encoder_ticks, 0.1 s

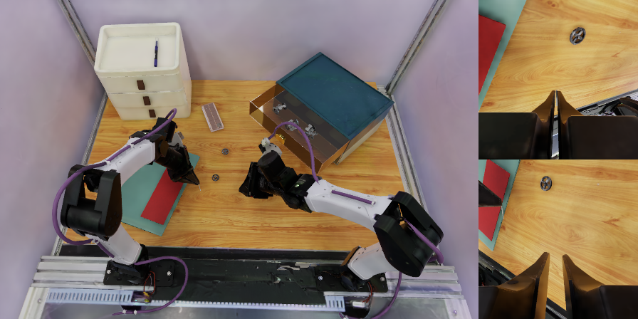R joints 48 84 47 -4 -1 46, 239 3 97, 49 57 -66, 22 -81 -54, 17. L joints -11 94 59 -40 24 -34, 279 162 68, 15 -44 -88, 30 -83 47, 0. Camera -164 1 957, 51 2 -86, 3 -100 -1
2598,3006,2577,2003,2038,2566,17,1922,3118,2720,1592,2321,1663,0

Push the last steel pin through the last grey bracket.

2603,3005,2557,2051,2010,2545,17,1883,3097,2692,1740,2427,1551,0
